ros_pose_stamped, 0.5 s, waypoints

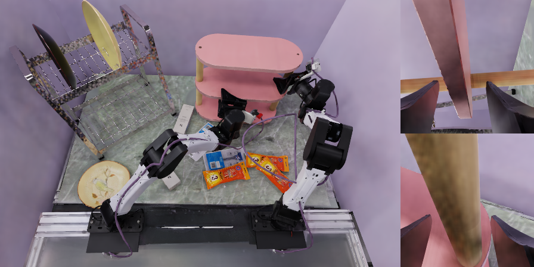R 538 -360 234, 89 46 6, 46 -88 -9, 69. L 473 -108 184, 100 -7 -4, -3 9 -100, 56. Camera -172 13 941, 52 -2 -85, -1 -100 2
right_pose: {position: {x: 0.5384, y: -0.3596, z: 0.2336}, orientation: {x: -0.672, y: -0.132, z: -0.699, w: 0.203}}
right_gripper: {position: 0.0692}
left_pose: {position: {x: 0.4725, y: -0.1080, z: 0.1838}, orientation: {x: -0.468, y: 0.546, z: -0.488, w: 0.495}}
left_gripper: {position: 0.0561}

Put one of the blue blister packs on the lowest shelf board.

right_pose: {position: {x: 0.5345, y: -0.3657, z: 0.2444}, orientation: {x: -0.659, y: -0.152, z: -0.714, w: 0.184}}
right_gripper: {position: 0.0753}
left_pose: {position: {x: 0.4730, y: -0.1094, z: 0.1861}, orientation: {x: -0.475, y: 0.533, z: -0.510, w: 0.480}}
left_gripper: {position: 0.0596}
